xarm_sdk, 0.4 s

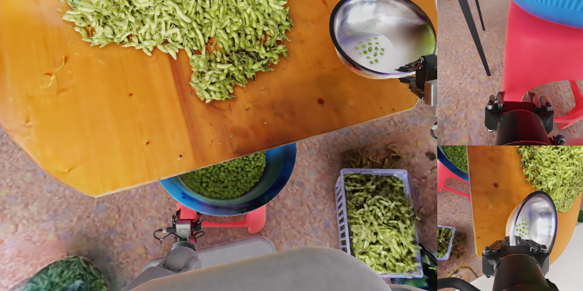R 464 -527 859, 59 5 -80, 80 3 59, 12. L 352 30 306, 64 -13 -76, -19 -98 1, 57. Camera 112 -25 1634, 32 -7 -94, -21 -98 0
right.set_servo_cartesian([464.1, -526.5, 858.6, 143.6, -1.1, 93.2])
right.set_gripper_position(117)
left.set_servo_cartesian([351.8, 29.6, 305.6, 179.2, -40.5, -10.3])
left.set_gripper_position(551)

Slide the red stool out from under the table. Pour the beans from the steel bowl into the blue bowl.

right.set_servo_cartesian([437.1, -510.9, 869.4, 143.3, -1.7, 95.8])
right.set_gripper_position(0)
left.set_servo_cartesian([316.0, 71.0, 302.0, 179.9, -40.0, -8.1])
left.set_gripper_position(0)
